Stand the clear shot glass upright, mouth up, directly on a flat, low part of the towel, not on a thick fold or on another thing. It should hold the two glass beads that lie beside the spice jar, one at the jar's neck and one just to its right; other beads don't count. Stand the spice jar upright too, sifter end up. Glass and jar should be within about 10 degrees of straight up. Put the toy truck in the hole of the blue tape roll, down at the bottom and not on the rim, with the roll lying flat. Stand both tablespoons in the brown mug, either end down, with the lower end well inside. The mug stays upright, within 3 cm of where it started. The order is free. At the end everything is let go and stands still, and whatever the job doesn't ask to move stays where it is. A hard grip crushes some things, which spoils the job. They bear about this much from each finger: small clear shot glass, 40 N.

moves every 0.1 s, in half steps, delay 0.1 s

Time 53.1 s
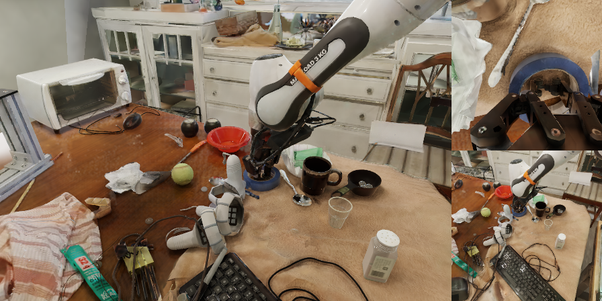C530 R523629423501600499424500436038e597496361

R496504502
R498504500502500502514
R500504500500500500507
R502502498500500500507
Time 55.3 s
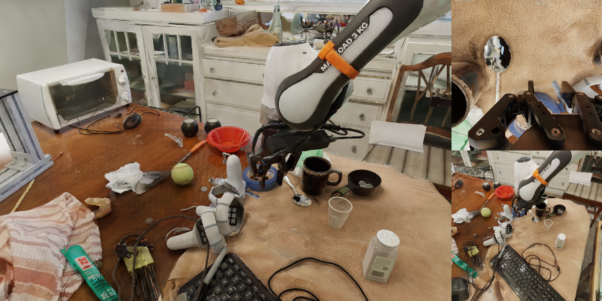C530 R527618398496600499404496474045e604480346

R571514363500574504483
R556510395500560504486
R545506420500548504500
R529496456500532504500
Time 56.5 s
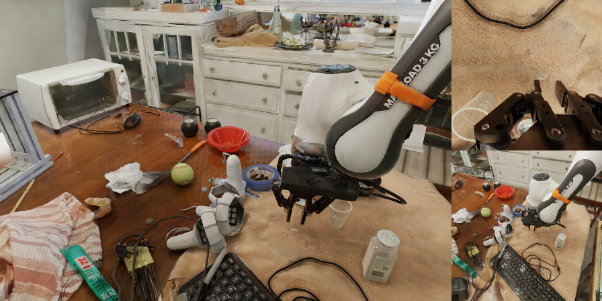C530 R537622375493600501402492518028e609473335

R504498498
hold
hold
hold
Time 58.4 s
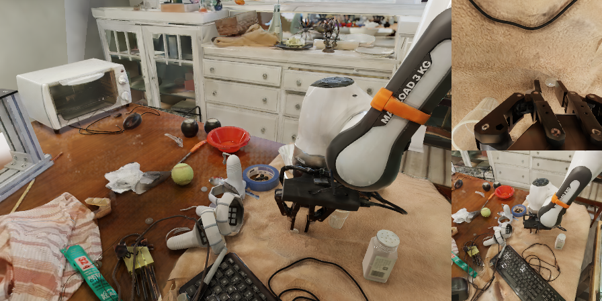C530 R540628374496600501402496518028e605475336

R484516504
R486516504500500504472
R493514505500498502472
R496508504500498502475
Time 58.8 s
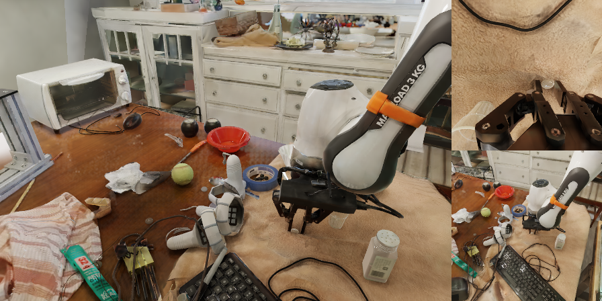C530 R538629374494600501402494519021e604476336

R498502502500498500483
R502502500500498500483
R502500498500500500483
hold
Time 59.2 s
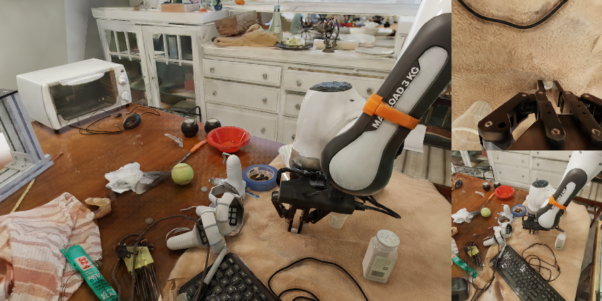C530 R537630375493600501402493518018e604476337

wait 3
R502480498
R504460498
R516428500500498498490
R532394502500496498490
R561370505499492494490
R589354506499488492490
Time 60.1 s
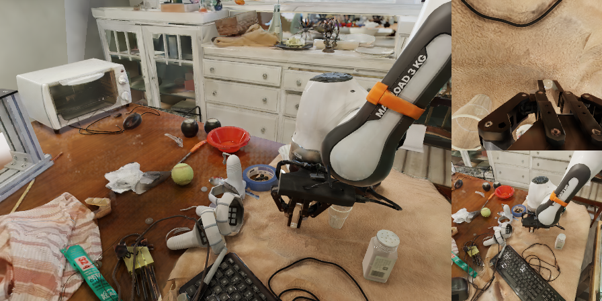C530 R537624376493600501402493517018e608474336

R620366507499484490490
R639384504499482490490
R637438501499484490490
R625486500499484492490
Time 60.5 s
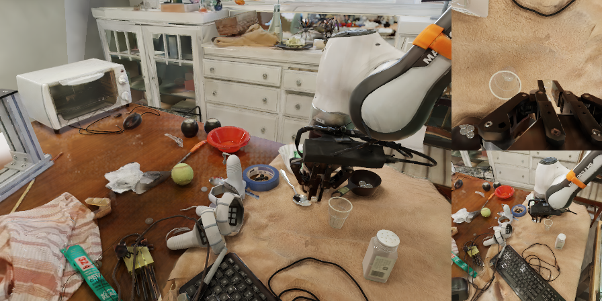C530 R549608379497600501401497510018e624466332

R590520494499490494490
R558536493499492494490
R528526497
R514514500
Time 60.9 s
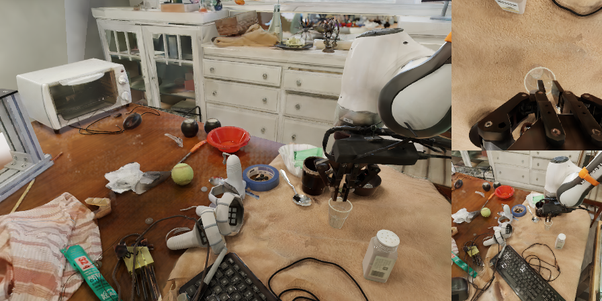C530 R562610379500600499400500506018e630463330

R506504503
R506498503
R504494504
R504494504
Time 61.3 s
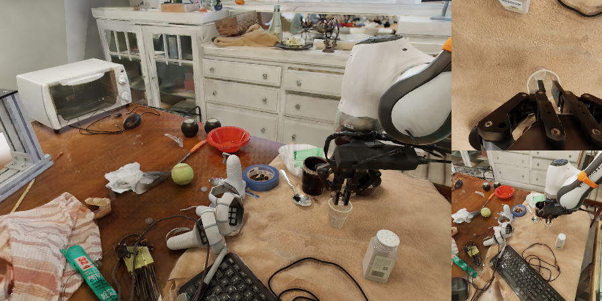C530 R562612379501600499400501505018e629464331

R504494504
R504494504
R504494502
R502494498
R502494496
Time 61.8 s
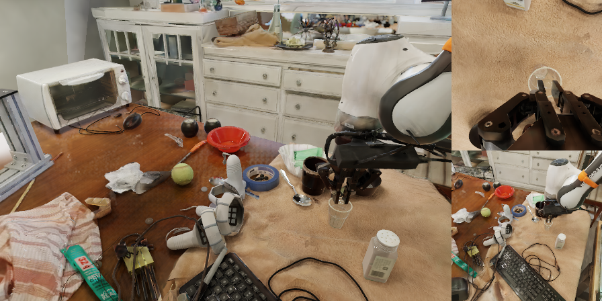C530 R563612380501600500400501504018e629464331

R502494496
R502496496
R504498498
hold
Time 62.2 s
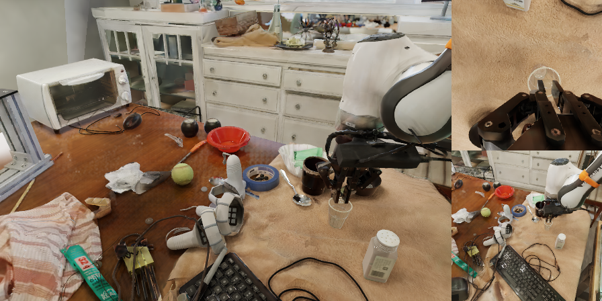C530 R563611379500600500400500504018e630464331

hold
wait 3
R500506498
R502514498
R502520498
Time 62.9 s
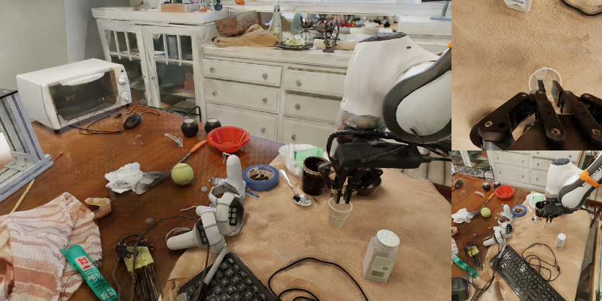C530 R563611379500600500400500504018e630464331

R500524500
R496522500
R494520503
R492516503
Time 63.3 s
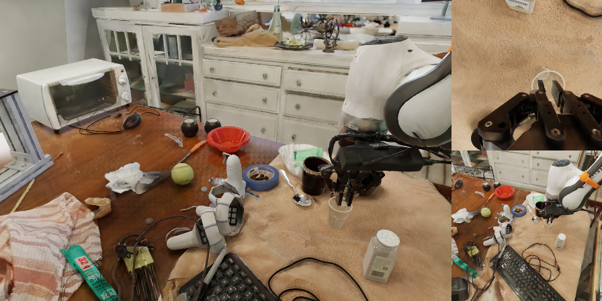C530 R564612378501600500400501504018e630464331

R492514503
R492512503
R492512503
R492512503500502502514
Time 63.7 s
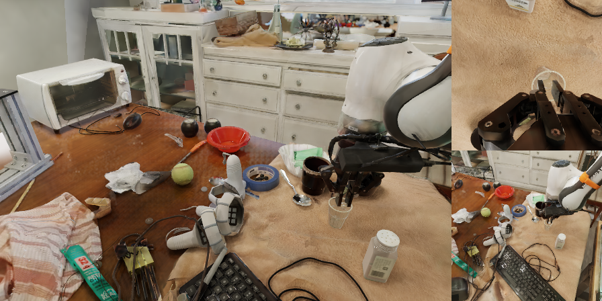C530 R564613379501600500400501504018e629464331

R494510501500502502506
R494506501498502500506
R496502500
R494498501
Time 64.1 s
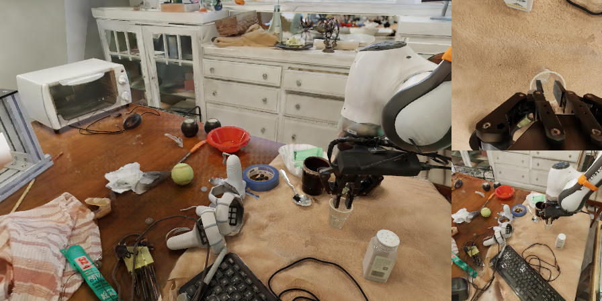C530 R564615379500600500400500505023e627464332

R496496500
R498496500
hold
hold
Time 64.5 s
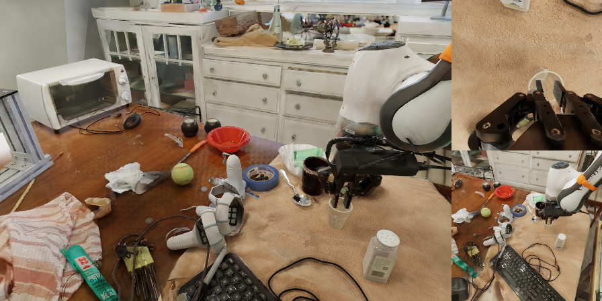C530 R563614379500600500400500506023e627465332

hold
hold
R502480500
R502462500
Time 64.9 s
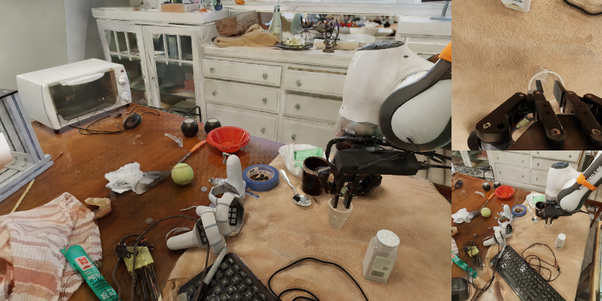C530 R563614379500600500400500505023e628464332

R496430504506498501500
R493402509512496503500
R471422529530490503500
R451452548545488503500
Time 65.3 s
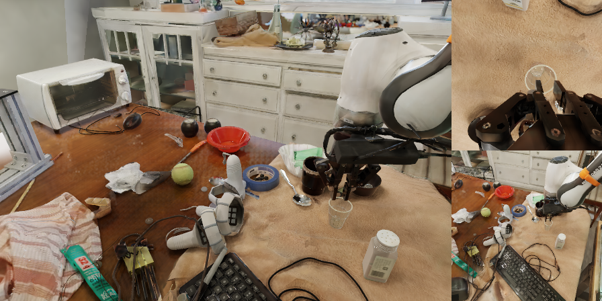C530 R561607380500600502400500502023e631463330

R438508557549486503500
R427556563549486503500
R436590556537490504500
R445608551525494503500
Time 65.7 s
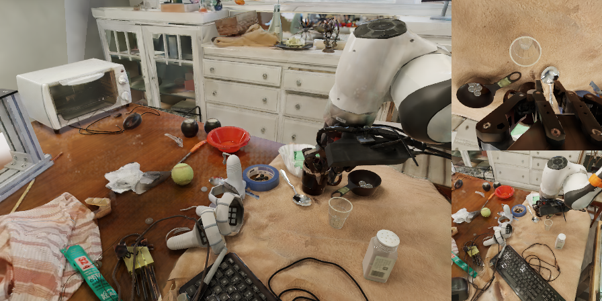C530 R554604388499596527400501493023e629464331

R460598541513498505535
R472578533506500503535
R478548521502500504532
R483524510503500506523
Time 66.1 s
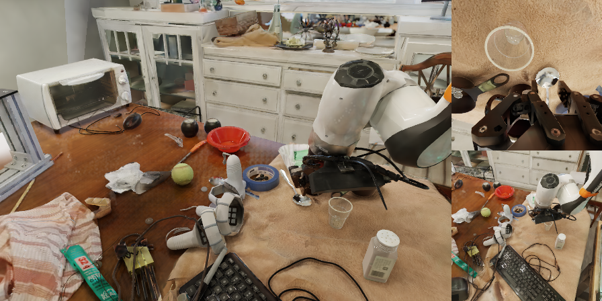C530 R550618394500594533400503491040e615470337

R486508502503500506514
R490502497501500506500
R493500495501500506500
R495502494501500506500
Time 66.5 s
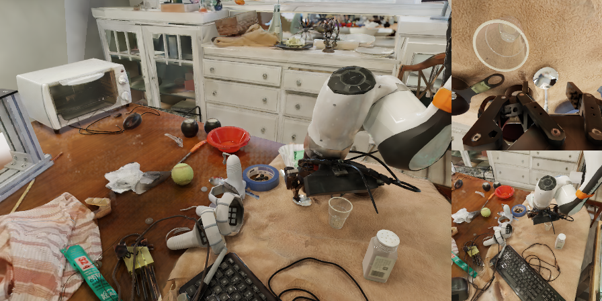C530 R548619395500594534400503491059e612472338

R497502494
R501504494
R503504494
R505502493
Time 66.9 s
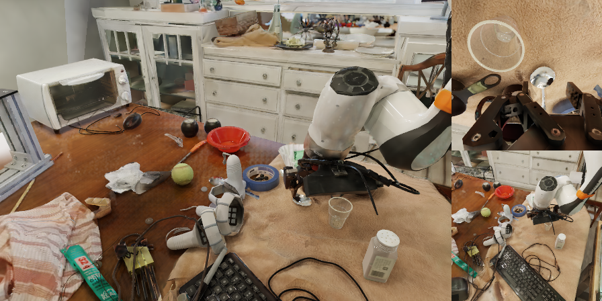C530 R547619395497594535400500491059e612472338

R504502496
R504500498
hold
hold
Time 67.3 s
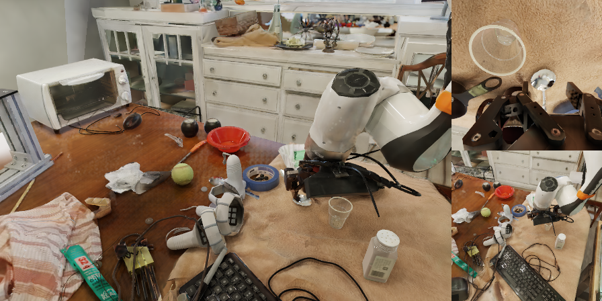C530 R548620395497594534400500491059e612472338

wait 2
R501516508
R500536514500498500500
R498550520
R495562523
R489556523
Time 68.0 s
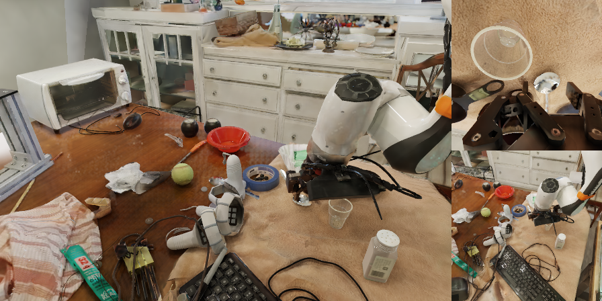C530 R549623395497594534400500491059e610473339

R483546524
R482530520
R484518516
R485510512
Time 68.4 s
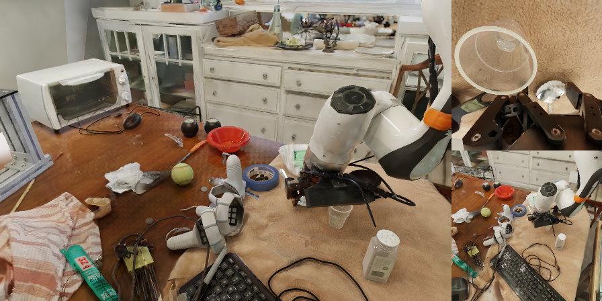C530 R549629397497594533400500491059e605477341

R489510509
R491510509
R491510509
R491510507502498500460
R494508505500498500460
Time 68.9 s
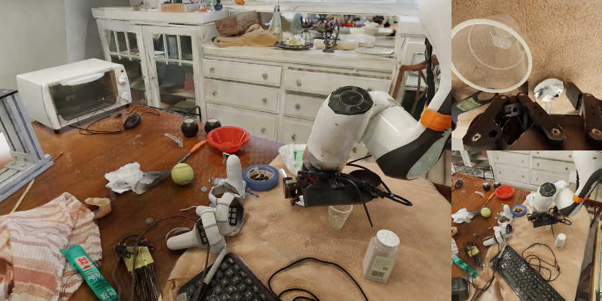C530 R548629398497594534400500490058e604478341

R498508500500500500460
R502510498498500498460
R502510496498500498460
R502510496498500498460
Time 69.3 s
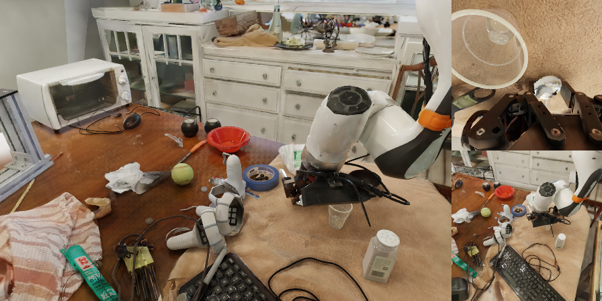C530 R547629399496594535401500490044e604478341

R502510496498500498460
R502510496
R502510496
R502510496
R502510496
R497496492
R492482487
R488454485
R486428485
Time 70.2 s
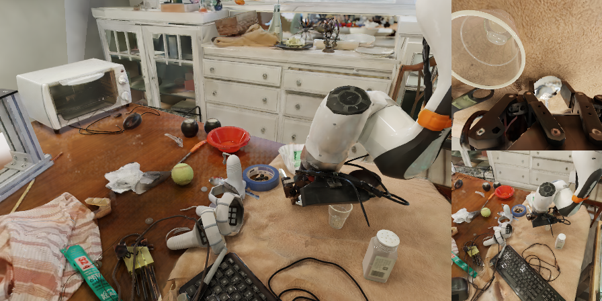C530 R546628398496594534400499491044e604477341

R493382489491498495490
R503344494483496494490
R521314494469494491490
R539300490458490489490
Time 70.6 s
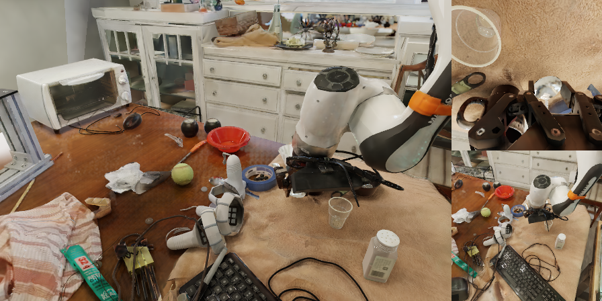C530 R542618398498596529400500492044e611473339

R553306484448486486490
R554318480440484485490
R548340478434484485490
R540362479430484486490
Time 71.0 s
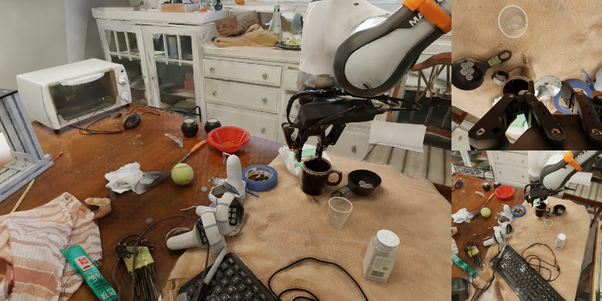C530 R548593399505600506401506490044e625466335

R534382484428484486490
R531394488426486486490
R527408493426486486490
R525416493426486486490
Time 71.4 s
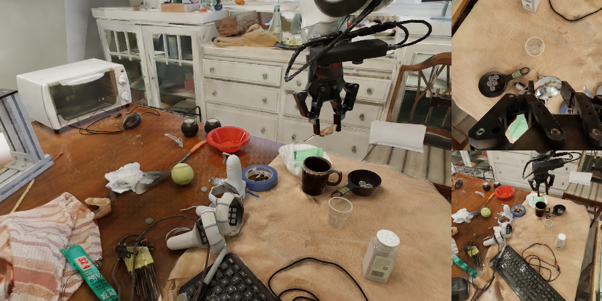C530 R556575397515595474402511484044e626466338

R525440491430486488490
R527458487434488489490
R521474486447490494490
R516480484455492497490
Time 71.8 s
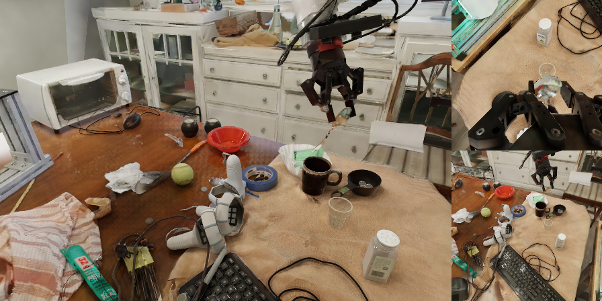C530 R563569397525581447404515477044e619473348

R504478483470494501490
R496472484479494506490
R490466485485496510490
R490462483489496509490
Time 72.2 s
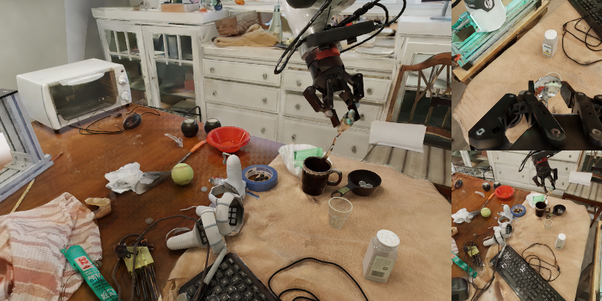C530 R565571397529573438405516474044e614478354

R492462483489496509490
R494464483489496509490
R496472486491498509490
R499480490495498507490
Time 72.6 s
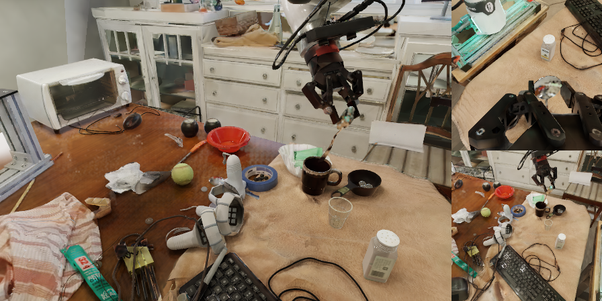C530 R564568396529572436405513472044e614478354

R501488494
R503494494
R501498494
R501500494
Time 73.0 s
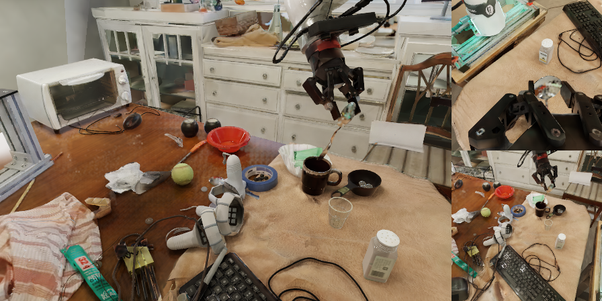C530 R564566396527571435405511471044e615478354

R501502494
R504504496
R504504498
R504504498
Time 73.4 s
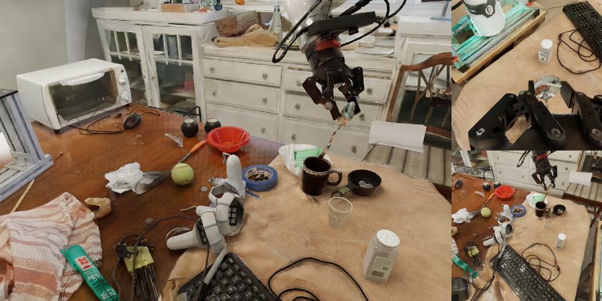C530 R563566395527571435405510471044e615477354

hold
hold
hold
hold
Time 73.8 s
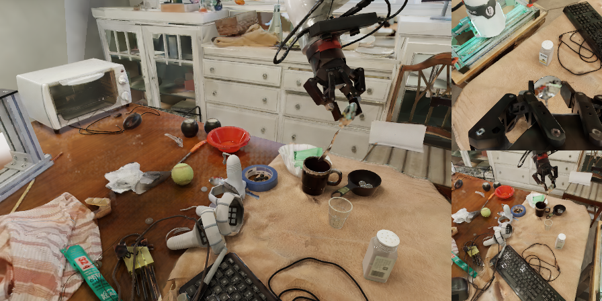C530 R564566395528571435405510471044e615477354

R498502504
R498502504
R498502502
hold
hold
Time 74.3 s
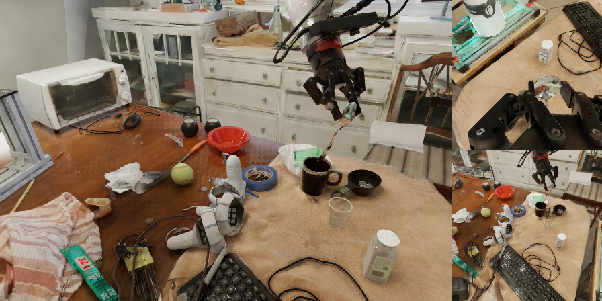C530 R564566395527571435405510471044e615477354

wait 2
R498520504
R499538508
R498562514
R496580519
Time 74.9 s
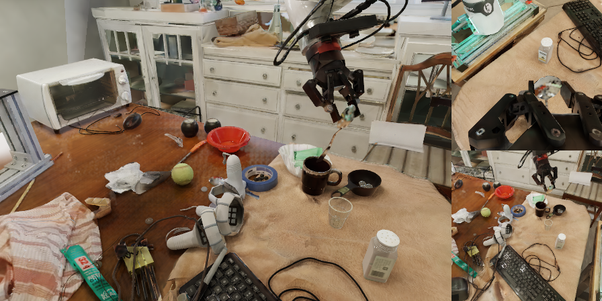C530 R564569395527572436405510472044e615477354

R494590521
R495596525
R495584523
R494572521
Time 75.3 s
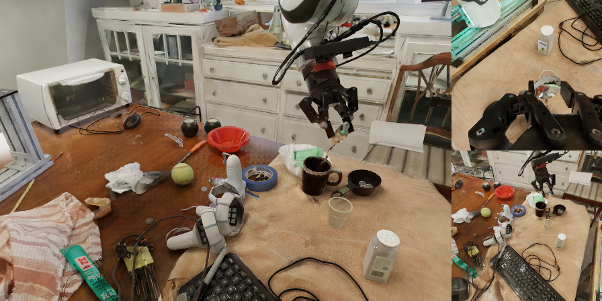C530 R563580397527572436404512473044e612480357

R496550519
R496534517
R496518515
R496510515
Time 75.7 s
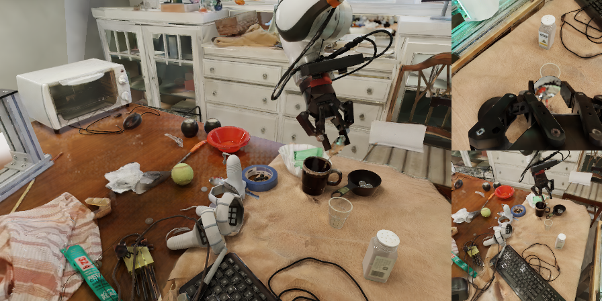C530 R563587398527572436404512473044e610483359

R496506515
R495506513
R495506513
R495506513
R495506513498496502519
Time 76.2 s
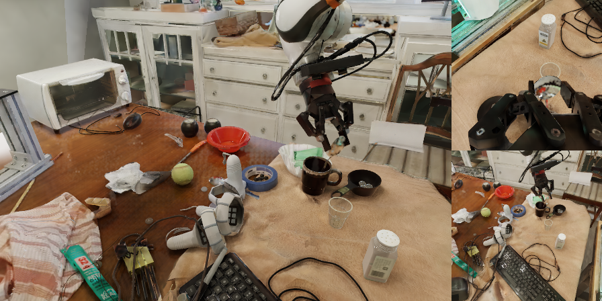C530 R563588398527572436404512473044e610484359

R497506510498498500519
R499504506498500500519
R500500502498500498512
hold
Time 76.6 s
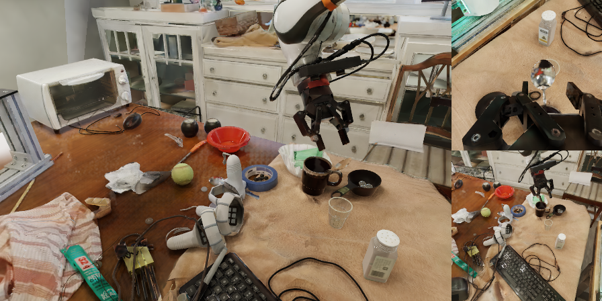C530 R562589400527572436405511472061e609485360

R502494496
R502496496
R502496496
hold
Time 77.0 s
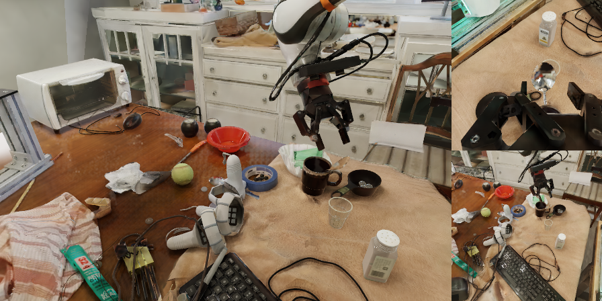C530 R562589400528571435405511471063e609486361

hold
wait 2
R493480511
R489462523
R464458536509492509500
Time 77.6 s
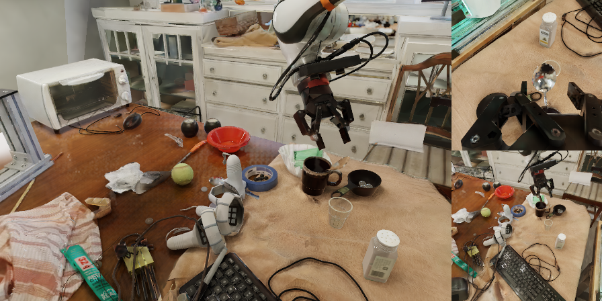C530 R562587400528571435405511471063e608486361

R441464547518484516500
R421506531529470527500
R409546516540460534500
R405578501549452539500
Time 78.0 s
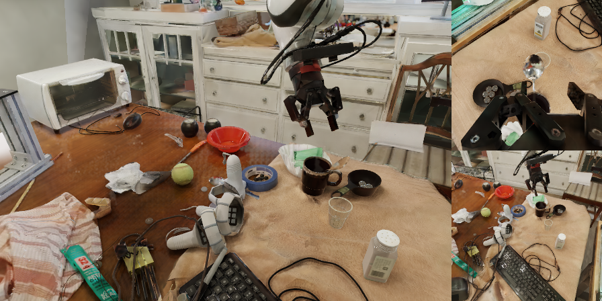C530 R554583406525579443406505465063e608485359

R412590484551448541500
R421590477551448541500
R429586474551448542500
R431580476549448543469
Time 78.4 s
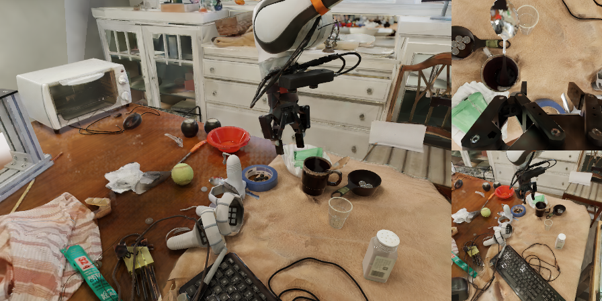C530 R536597406517594470417498445063e605483353

R433578475549446543469
R441580477545450539472
R447584478540456536482
R472574481527470523491
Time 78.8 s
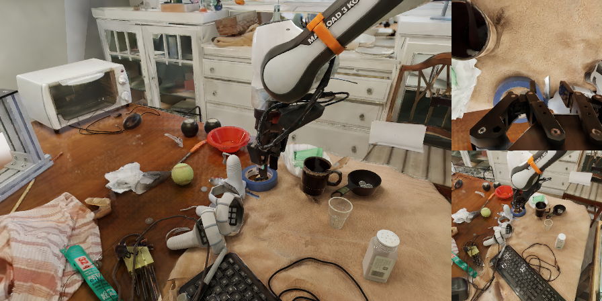C530 R523611404501600496433498426036e603481348

R489568489516480514500
R498544496509488507500
R498522500507492505500
R498506500504494504500
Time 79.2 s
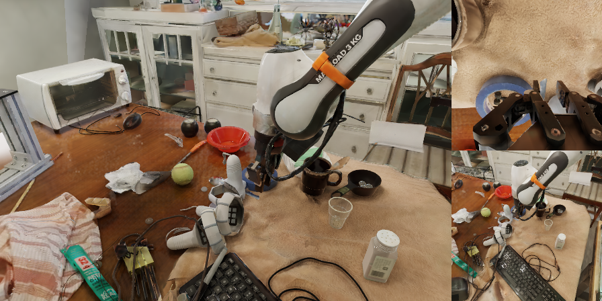C530 R521620402495600503439499421031e601483348

R498498500504494504500
R498496498504494504500
R498496498504494504500
R502498496
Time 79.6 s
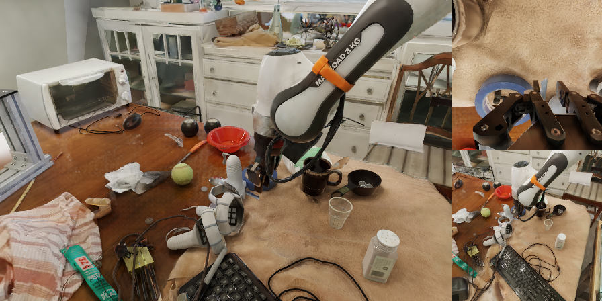C530 R520621403494600505440500420031e600483348

R503500494
R503498494
R504496496
R504494500
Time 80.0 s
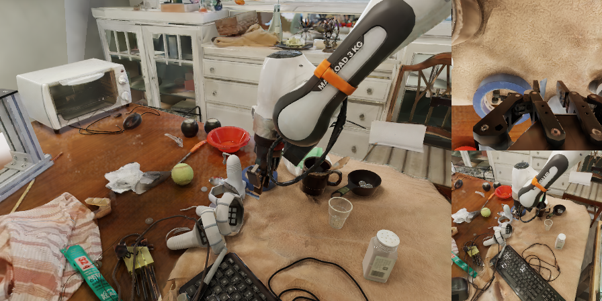C530 R520621402493600506441500419031e601483348

R504494500
R502496500
hold
hold
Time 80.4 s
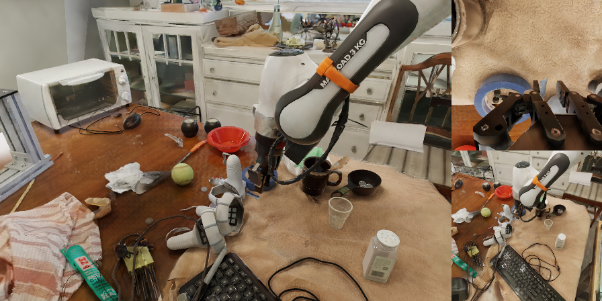C530 R521621402493600505441500419031e601483348

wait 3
R494520505495500494495
R491538507493500491495
R489552509493500491500
R483560512493500493500
